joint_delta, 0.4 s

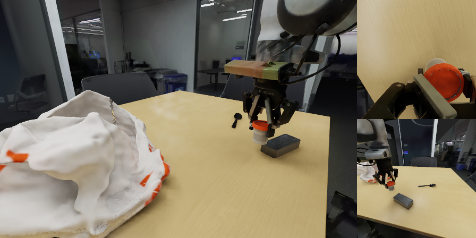R joints 7 -16 3 -155 -1 140 97, 391 64 88, 0 -1 -100, 100 5 0, 50. Camera 104 450 281, 84 -41 -36, -43 -90 1

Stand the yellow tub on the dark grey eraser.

R436472416511472464360460
